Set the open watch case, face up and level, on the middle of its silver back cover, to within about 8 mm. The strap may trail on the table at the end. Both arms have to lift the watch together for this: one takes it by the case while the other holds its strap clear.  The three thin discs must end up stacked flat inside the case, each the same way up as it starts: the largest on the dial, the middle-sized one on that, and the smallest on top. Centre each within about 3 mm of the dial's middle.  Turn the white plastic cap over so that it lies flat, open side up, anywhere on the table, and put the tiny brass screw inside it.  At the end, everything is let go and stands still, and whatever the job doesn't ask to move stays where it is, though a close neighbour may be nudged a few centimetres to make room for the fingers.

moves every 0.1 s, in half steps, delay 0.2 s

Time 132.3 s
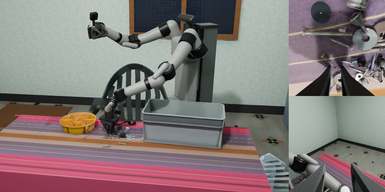C520 R451564680557497418418510443037e488593776 L455704654497600498593502463016e535613660

hold
hold
L500500502500500500506
L500500502500500500506
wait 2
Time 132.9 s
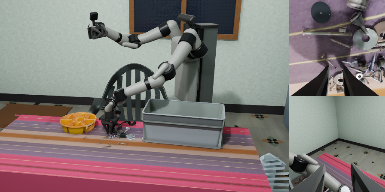C520 R451564680557497418418510443037e488593776 L455704654497600498593502463021e535613660

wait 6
L498498500
L498496498
L496494498
L494492498
L494488498
L496484500
L496482498
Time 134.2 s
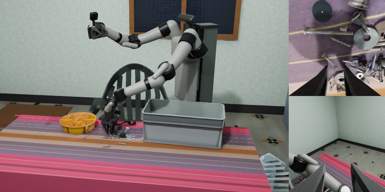C520 R451564680557497418418510443037e488593776 L455704654497600498593502464023e535613660

L496482500
L500486496
L498488496
L496490496
